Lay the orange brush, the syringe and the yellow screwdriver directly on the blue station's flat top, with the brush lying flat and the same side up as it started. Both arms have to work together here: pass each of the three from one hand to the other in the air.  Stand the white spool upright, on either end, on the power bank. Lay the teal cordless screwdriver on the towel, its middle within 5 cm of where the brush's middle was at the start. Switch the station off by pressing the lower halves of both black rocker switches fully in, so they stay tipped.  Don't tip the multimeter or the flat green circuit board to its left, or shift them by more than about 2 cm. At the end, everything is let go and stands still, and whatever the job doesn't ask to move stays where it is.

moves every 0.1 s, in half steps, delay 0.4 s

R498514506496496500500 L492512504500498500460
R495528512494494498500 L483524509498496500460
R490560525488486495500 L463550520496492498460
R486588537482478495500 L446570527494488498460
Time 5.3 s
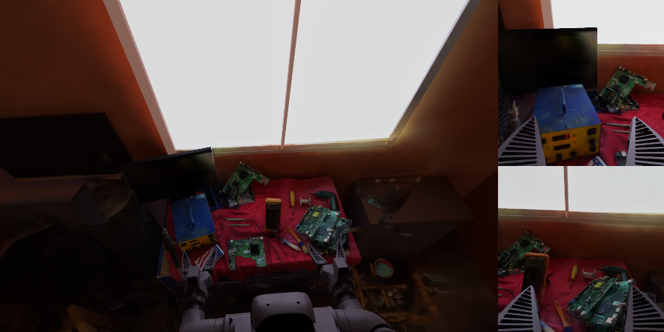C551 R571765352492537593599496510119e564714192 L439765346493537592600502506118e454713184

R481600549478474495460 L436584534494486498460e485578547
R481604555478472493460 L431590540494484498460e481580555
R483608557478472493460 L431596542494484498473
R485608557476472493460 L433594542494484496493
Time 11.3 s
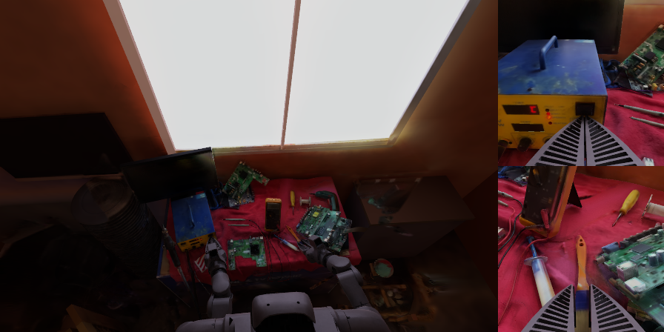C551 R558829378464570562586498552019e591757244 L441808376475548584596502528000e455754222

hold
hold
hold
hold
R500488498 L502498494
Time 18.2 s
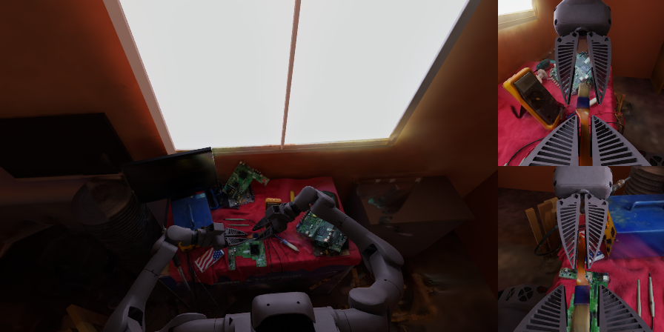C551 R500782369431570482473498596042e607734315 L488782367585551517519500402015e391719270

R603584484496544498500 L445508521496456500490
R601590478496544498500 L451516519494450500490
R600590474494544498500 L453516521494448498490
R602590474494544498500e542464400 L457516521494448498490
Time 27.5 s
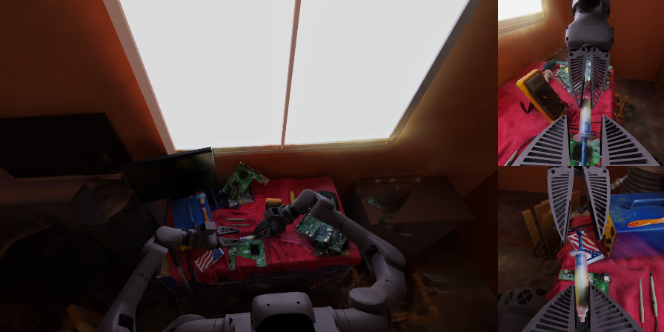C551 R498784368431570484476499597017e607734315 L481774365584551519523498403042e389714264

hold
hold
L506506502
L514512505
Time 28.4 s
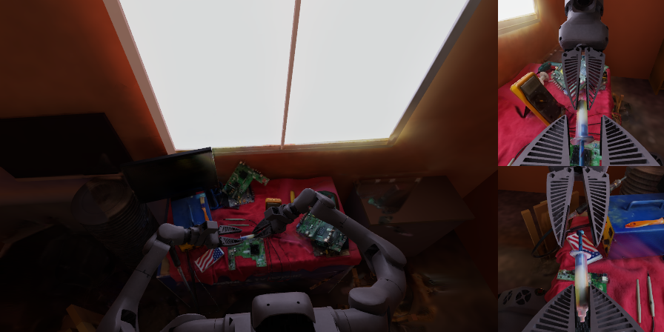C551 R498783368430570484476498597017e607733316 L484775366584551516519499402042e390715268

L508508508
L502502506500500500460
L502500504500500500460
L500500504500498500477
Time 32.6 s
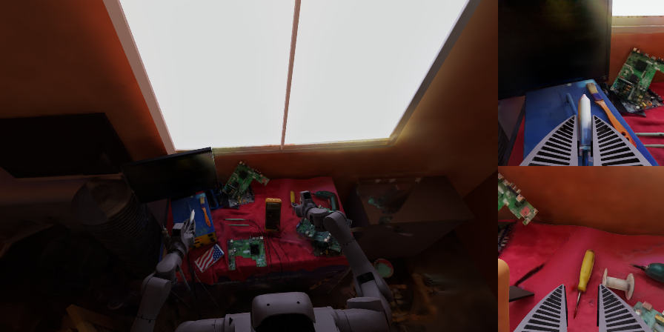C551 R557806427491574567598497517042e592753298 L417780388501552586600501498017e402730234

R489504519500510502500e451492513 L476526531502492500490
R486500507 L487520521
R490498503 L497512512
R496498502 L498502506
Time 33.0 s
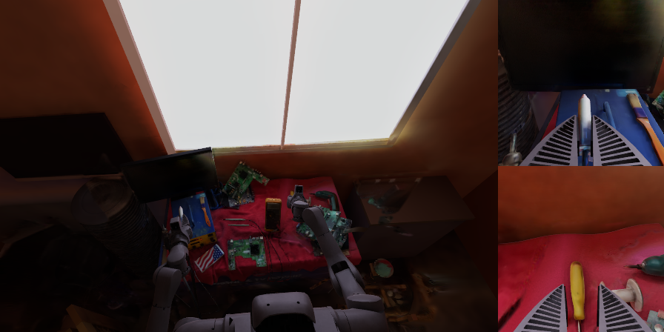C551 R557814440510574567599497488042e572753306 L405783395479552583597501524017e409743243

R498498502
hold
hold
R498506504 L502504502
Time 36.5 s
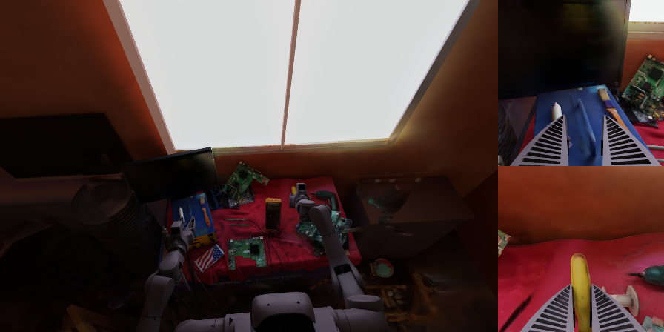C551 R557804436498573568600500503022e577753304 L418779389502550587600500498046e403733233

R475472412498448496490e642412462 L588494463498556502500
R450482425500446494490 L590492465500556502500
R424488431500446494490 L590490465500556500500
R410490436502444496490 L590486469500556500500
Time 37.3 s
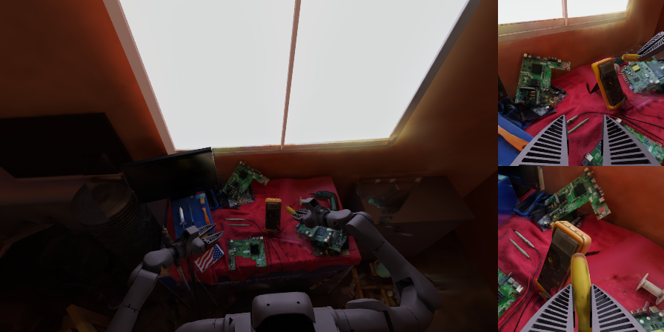C551 R546789398453574548571500571022e624735290 L458777374565551557567498426046e390711242

R397470454504446500490 L546466503508534502500e507524558
R392468455504444502490 L531466514508520498500
R398470458504446502490 L514482507504508498500
R404472462504452502490 L504488506
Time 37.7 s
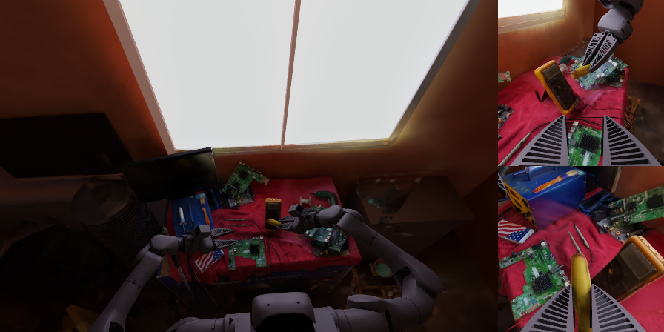C551 R526789383438575525537500593021e625729298 L476778366582552526533497405047e387707260

R429476474504466502490 L500494502
R451480485504478502490 L502496500
R478490495502488502490 L502496500
R492494500 L502496500
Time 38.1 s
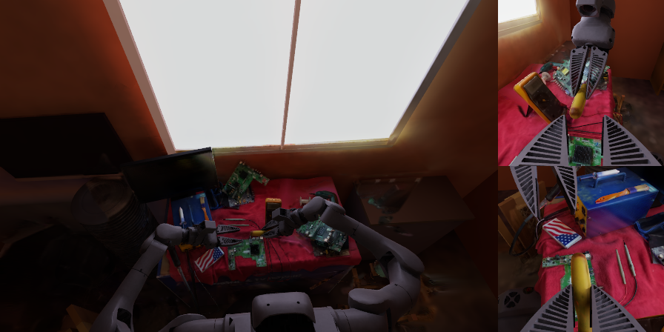C551 R506786371433575499499500600021e617729310 L481774366584551517520500402047e388710268

hold
hold
hold
hold
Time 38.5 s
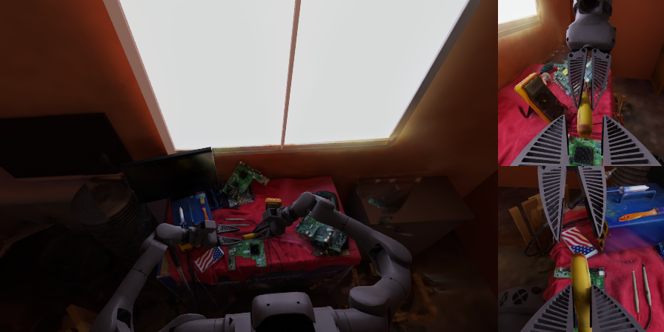C551 R498783368433574491485499599021e611730316 L481773366584551517520500402047e388710268

L508506500500502500500
L514512503500504500500
L522524507500508502500
L529530510500510502500
L529526514502508500500
L527526514502506500500
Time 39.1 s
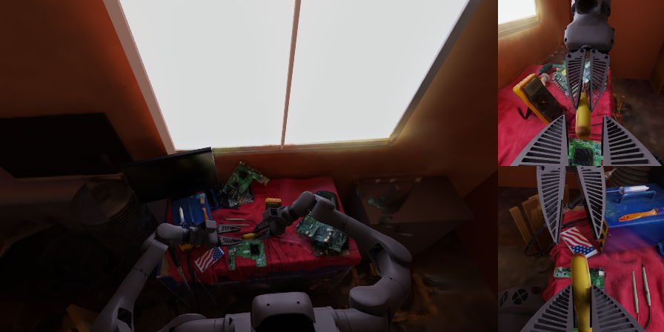C551 R498783368433574491485498599021e611730316 L483774366585550517519500402047e389711269

L517518509e505504522
L510508507e499492514
L500500508502500500460
L500500502500500498460
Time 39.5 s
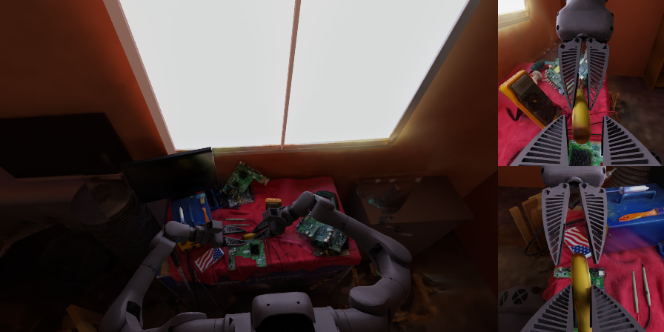C551 R498783368433574491485498599021e611730316 L488781367585551511514499401047e391716274

L500498500500500498472
L500500498500500500478
L500500498500500500478
L500500498500500500478
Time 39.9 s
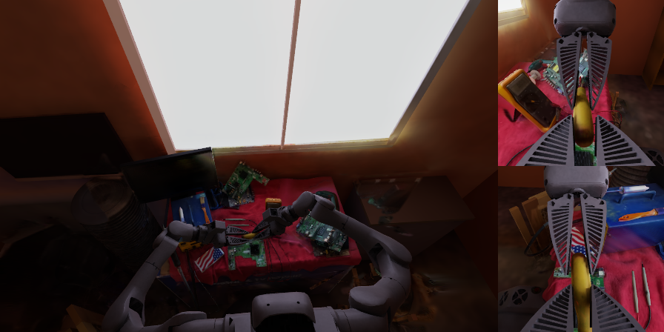C551 R498783368433574491484498599021e611730316 L490783368585552511513500401026e392717277

hold
hold
hold
hold
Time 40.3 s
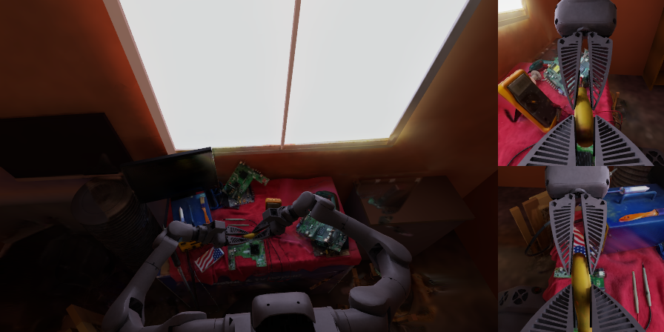C551 R498783368433574490484498599021e611730316 L490783368585551511513500401023e391717277

R500500502500502500531
R500500502500502500531
R500500500500500500527
R500500498500500500506
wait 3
R510492503
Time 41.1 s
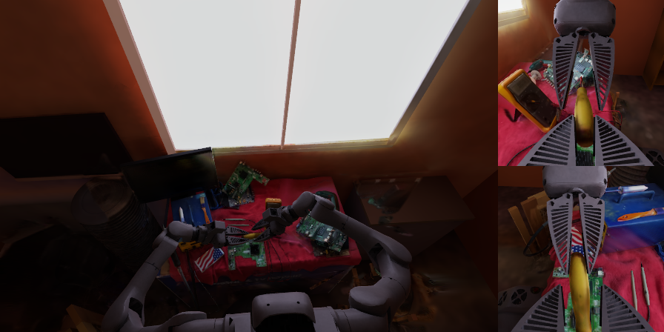C551 R498783369433574491485498599050e611730316 L490783368585551511513500401023e391717277

R518482505
R541478518498512500500 L488500497
R558478536498524502500 L476500497
R577500555496538502500 L454500499500486500490
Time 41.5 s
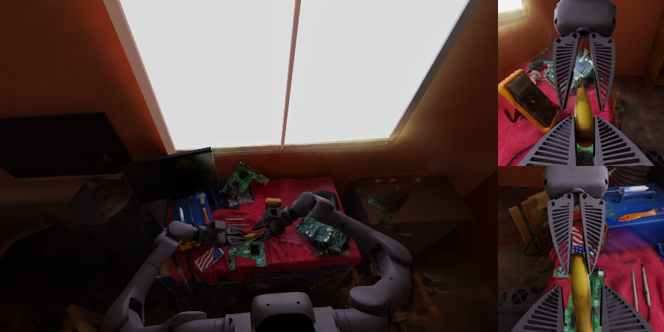C551 R498783368433574491485498599050e612729316 L490783368585551511513500401023e391716277

R586518565494548504500 L440500500500476500490e479452451
R590530570492554504500 L438512496496464500490
R590536568490556503500 L438514502496452502490
R590538570490558503500 L442524495494448502490
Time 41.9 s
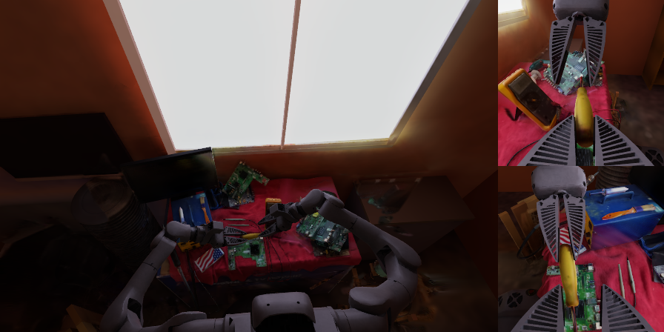C551 R506778375431572499497498600050e617727313 L487782368585551513515501401023e390714275

R590540570490556501500 L447534485490446501490e505516386
R586546565488554499532 L447538485488444499490e515548379
R580546565486554497532e462548494 L444528495492442498490
R576554565484554493518e441552518 L444514505496442498490
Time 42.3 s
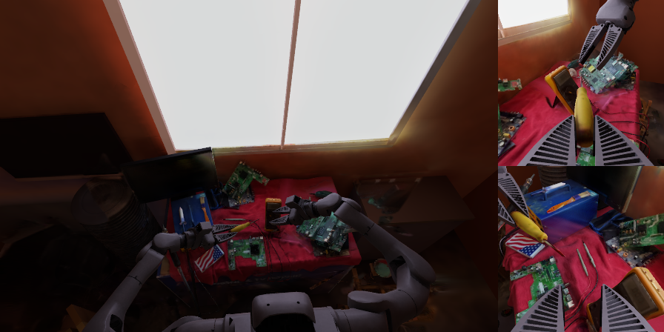C551 R523780392433570524535502593050e622728304 L473777374578549539543504410023e387704261

R567562560481552491500 L445508507496442498490
R564558564479550489500 L443504511498444498490
R562550570481550489500 L443498515500444498490
R556550569481550489500e413498573 L443498517498444498490
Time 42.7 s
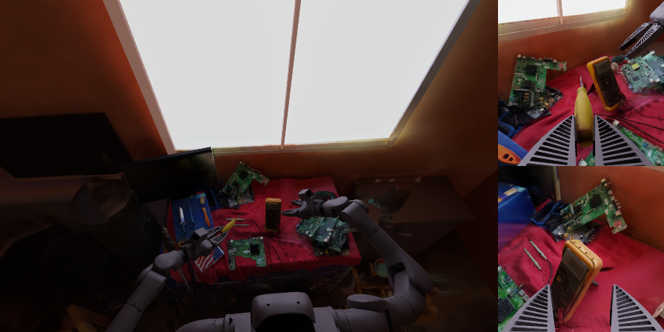C551 R542788408448573544570507571079e618734302 L461780375557551565575502433023e389709242

R558550572481550489500 L443490521500444500490
R564542576485548487500 L442486525502444500490
R548536569485544491500 L442482527502444500490
R531524552490532493500 L442486531504446500490
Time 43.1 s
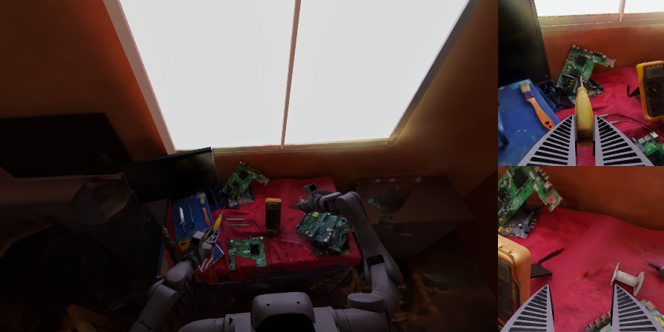C551 R559801421474584547592507539080e601741312 L449781377526552581595500469023e395718232

R516510539494520496500e478458541 L446490535504450498490e591610548
R505504520498508498500e503474522 L454510537504464500490e588590539
R515490517 L468528538502476498490
R504494506 L478532529500488500490
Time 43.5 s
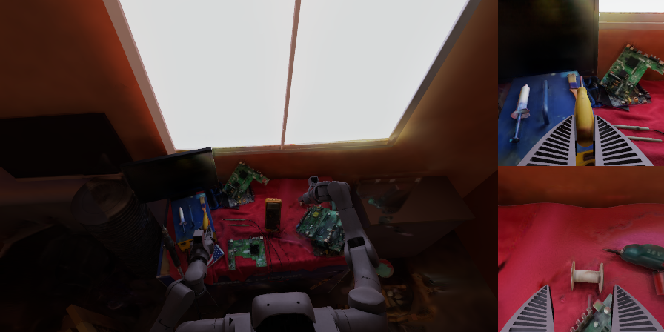C551 R573811434497591541600501506080e585736325 L437781380492553584600501509023e405735235

R498496504 L485522523e534522508
R498498504 L493510512e528516498
R498498502e510494503 L498506502
Re512494503 L496500502
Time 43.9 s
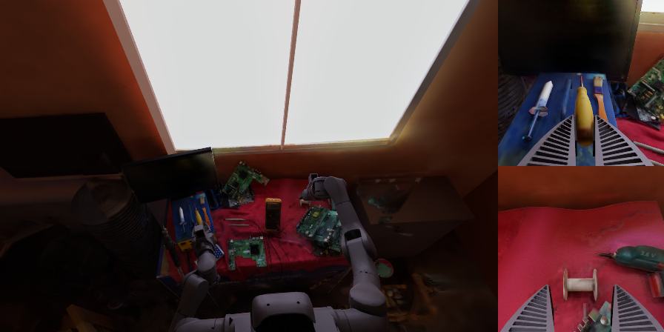C551 R574812437500592540600499500080e583732329 L430785386474552581595500530023e418749242

R508496504 L494498502
L494498502
hold
hold
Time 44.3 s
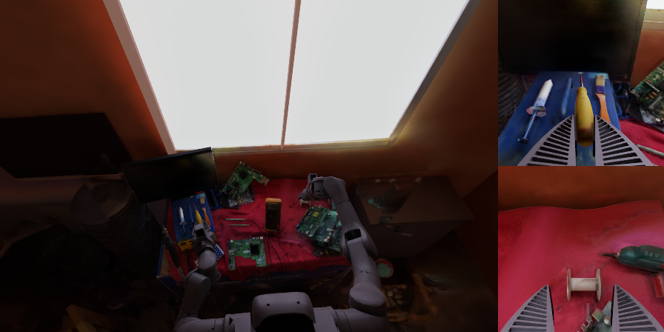C551 R573812437500592540600500501080e584731329 L430787388473552581595500531023e421752243

hold
hold
hold
R502508502 L500504502500502500490
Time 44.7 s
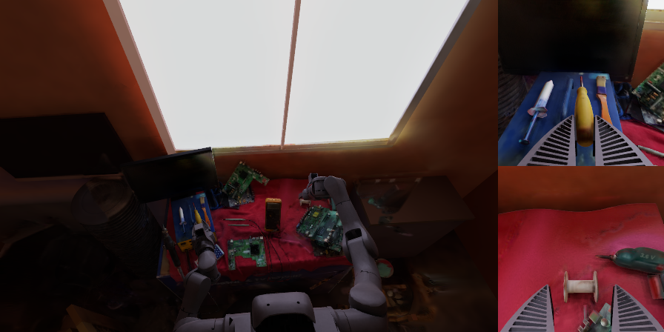C551 R574812438501592540600499500080e584731329 L429787388473552581595500531023e422752243

R502516504 L500508504500504500490
R504532508 L498516504500506500490
R501544512500498500500 L498522502500508500490e503498484
R499550514 L498524502e507500484
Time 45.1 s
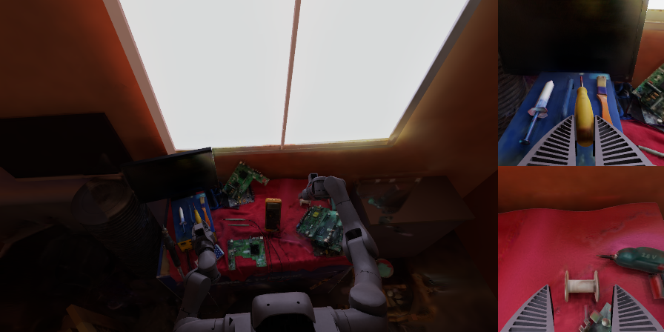C551 R574812438500592540600499500080e584731330 L429787388473552581595501531023e421752243

R501548516 L502528498498504498490
R499540512 L502518498
R498528508 L498512498
R496516506 L500506498500500500517
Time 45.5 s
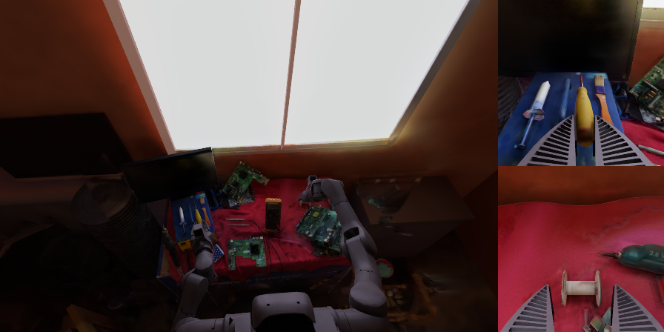C551 R574820439500592540600499501080e583731330 L428790389476551583596501527023e420751242

R498510504 L502502498500500500517
R498504502500498500460 L502502498500500500515
R498502502500498500460 L502502498
R498500502500498498460 L504502498
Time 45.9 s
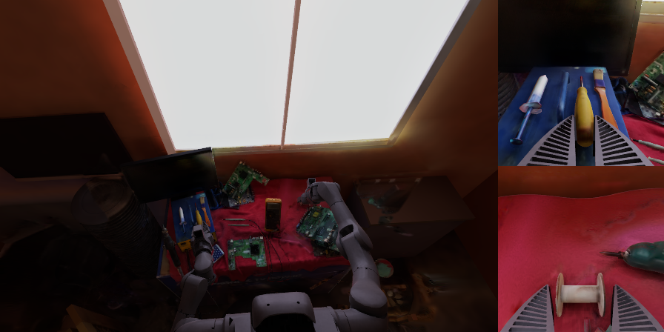C551 R574828441500592540600500501080e580729332 L428793390478552583597500526023e420751241

R500500500500500498460
R498500500500500500460
hold
hold
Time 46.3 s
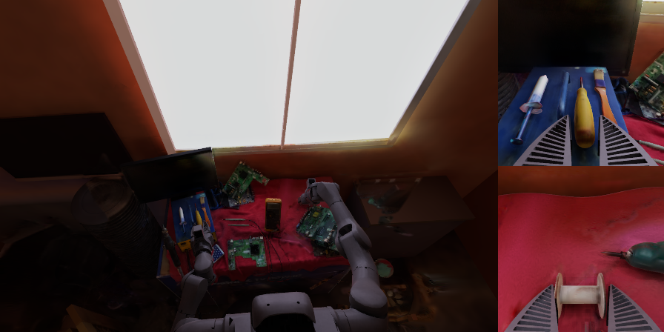C551 R574829441500592540600500502069e579729332 L428793389478552583597500526037e420751241

hold
hold
hold
hold
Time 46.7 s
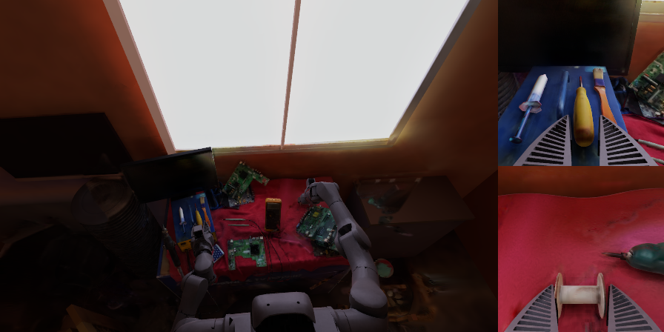C551 R574828441500592540600499502069e579729332 L429793389478552583597500526037e420751241

R502488498 L500490494
R502476496 L503480490
R501450490 L513464479500504500500
R501430486 L524452467500508498500
R490422473502500508490 L546456461502518498513
R480424459501500518490 L567468456504530498513e474458440
R468444434502502530490 L589486455504542496508
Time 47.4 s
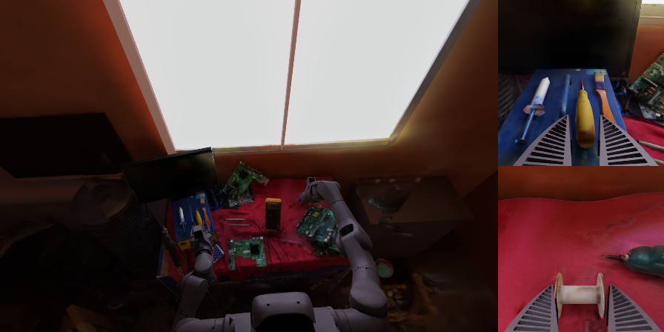C551 R574824441500592540600500502069e581729331 L429790388478551583597501526037e420750239

R453456419503504542490e579554417 L597496454506548498500
R448472405503502548490e590556395 L601502452506552498500
R461470408505506548490 L601504450506554498500
R452472403505506552490 L599506452506554498500
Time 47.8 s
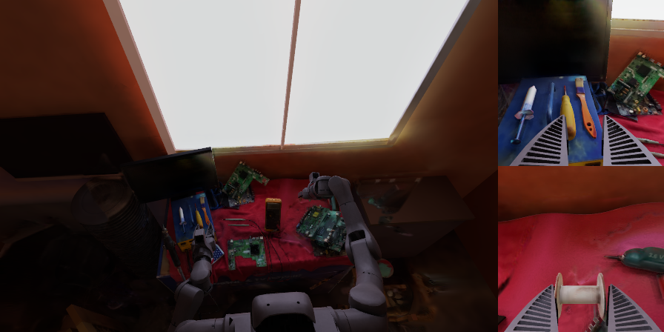C551 R570807436490590542599511500069e588733326 L439781381492549587600499510048e416743230

R438478396503506552490e554544367 L599506454508552498500
R428484398503506552490e536540366 L597504454508552498500
R426488403503506550490 L597502456508552498500
R408496404503504548490 L586498463508546500500
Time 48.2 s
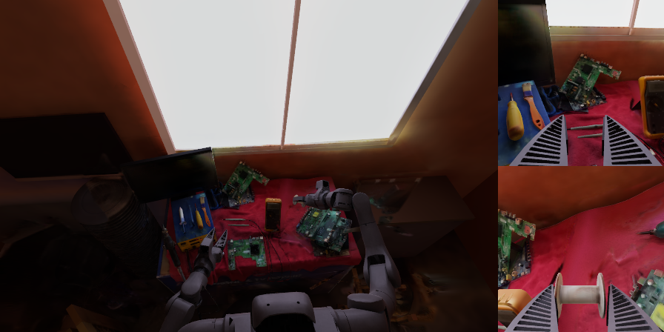C551 R558795421460578547589546499068e602743308 L460780373525543586596498473049e406729223

R393498407503504548490 L578496469508542498500
R389496411503504548490 L553494479506532498500
R391494413503504548490 L533496490504520500500
R391492415503506548490 L516496497502508500500e502508508
